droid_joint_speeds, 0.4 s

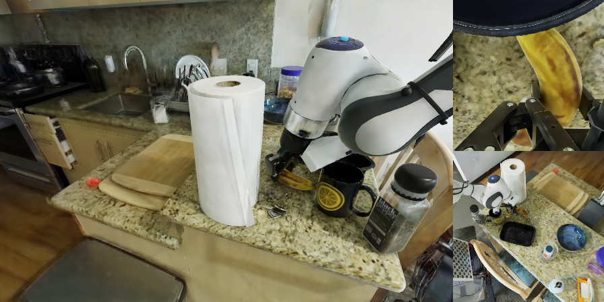R joints 32 6 -11 -133 -14 151 39, 548 191 16, 26 -3 -97, 13 99 0, 43. Camera 248 589 388, 69 -50 -52, -60 -80 -3

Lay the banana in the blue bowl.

[0.00, 0.00, 0.00, 0.00, 0.00, 0.00, 0.00, 0.51]
